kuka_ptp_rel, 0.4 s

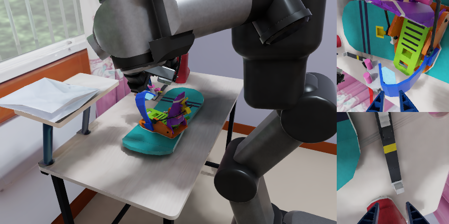R joints -56 -47 61 -86 -37 90 -118, 446 -306 106, 22 -44 -87, 95 -8 29, 29. L joints -59 73 -65 -114 -72 -42 48, 338 76 218, 2 -65 -76, -5 75 -65, 15. Camera -64 816 601, 35 -79 -50, -91 -41 0

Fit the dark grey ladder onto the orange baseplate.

R: PTP_REL {A1 -3.48, A2 3.34, A3 6.14, A4 9.98, A5 0.23, A6 -1.30, A7 -13.16}
R: GRIP(29.7)
L: GRIP(14.1)
